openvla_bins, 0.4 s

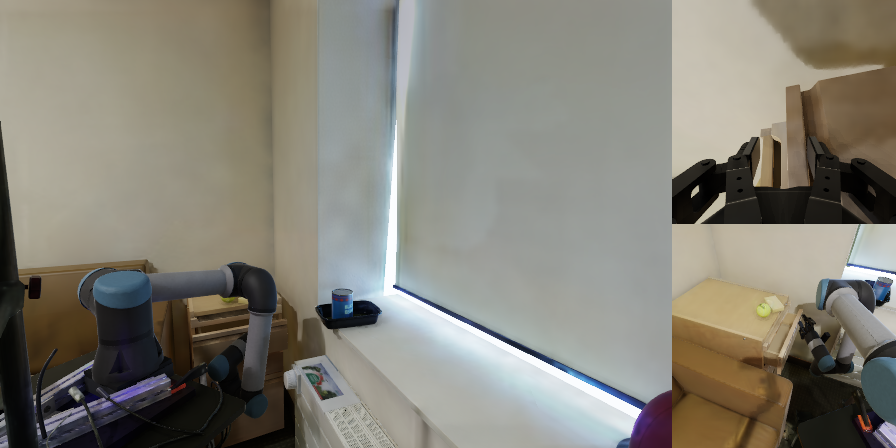R -296 433 1406, 41 -27 87, -12 93 34, 43. Camera 531, 1 -99 -13

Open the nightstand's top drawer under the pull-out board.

136 130 113 128 128 128 128
